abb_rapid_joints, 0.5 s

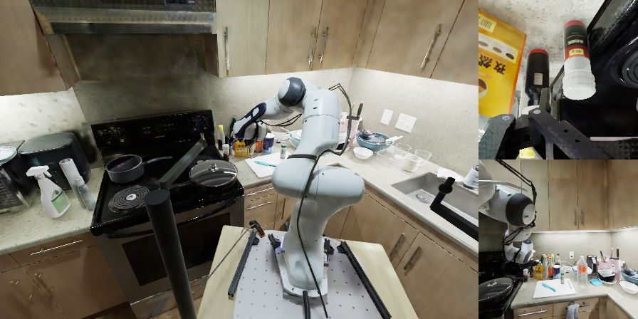R joints -7 44 34 -104 -10 176 -27, 695 350 194, 40 47 -79, -76 65 0, 79. Camera -523 156 811, 85 12 -52, 13 -99 0
MoveAbsJ [-7.1,44.4,34.3,-104.4,-9.8,175.9,-26.7], vmax, fine, tool0;
g_MoveTo 78.7;

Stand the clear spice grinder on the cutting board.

MoveAbsJ [0.4,42.9,28.4,-100.8,-8.5,174.9,-20.2], vmax, fine, tool0;
g_MoveTo 78.2;
